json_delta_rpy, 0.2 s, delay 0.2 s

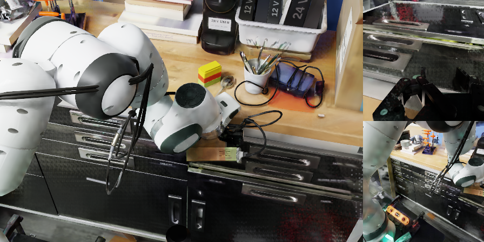R 614 -315 248, 41 -21 -89, -7 96 -26, 53. Camera -219 -437 1197, 67 21 -71, 30 -96 0

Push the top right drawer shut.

{"arm": {"position": {"x": 0.5, "y": 0.4, "z": -0.4}}}
